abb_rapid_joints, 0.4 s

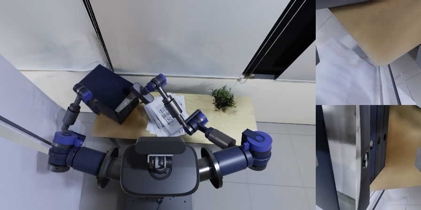R joints 150 -113 -102 -62 8 96 79, 480 163 286, 27 39 -88, -50 -72 -47, 90. L joints 62 65 -79 -110 -38 129 3, 419 475 212, 1 1 -100, -68 -73 -1, 90. Camera -157 3 1420, 45 0 -89, 0 -100 -1
T_ROB_R: MoveAbsJ [149.6,-113.0,-102.0,-62.4,7.5,95.7,79.0], vmax, fine, tool0;
T_ROB_R: g_MoveTo 89.6;
T_ROB_L: MoveAbsJ [61.6,65.1,-79.4,-110.3,-37.8,129.0,2.8], vmax, fine, tool0;
T_ROB_L: g_MoveTo 89.6;

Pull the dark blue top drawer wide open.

T_ROB_R: MoveAbsJ [149.3,-111.0,-104.8,-60.0,10.4,92.5,79.8], vmax, fine, tool0;
T_ROB_L: MoveAbsJ [61.3,65.0,-79.4,-110.2,-38.0,129.3,2.8], vmax, fine, tool0;
